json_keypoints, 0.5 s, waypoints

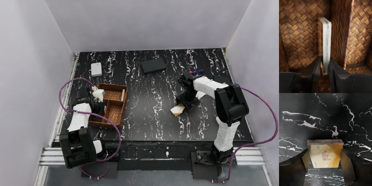R 293 -153 15, -3 -1 -100, -83 -55 3, 54. L 211 321 52, 36 -21 -91, -10 -98 19, 16. Camera -176 64 966, 51 4 -86, 4 -100 -3
{"right": {"points": [295.9, -152.0, 134.9, 323.5, -132.6, 14.0, 261.9, -173.4, 16.0]}, "left": {"points": [167.0, 346.7, 160.7, 209.0, 303.9, 55.3, 212.6, 338.6, 48.6]}}

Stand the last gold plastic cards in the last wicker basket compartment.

{"right": {"points": [298.1, -151.0, 147.1, 321.8, -134.9, 26.7, 271.6, -168.5, 27.5]}, "left": {"points": [169.7, 350.2, 168.7, 211.6, 300.2, 66.5, 215.9, 333.9, 57.8]}}
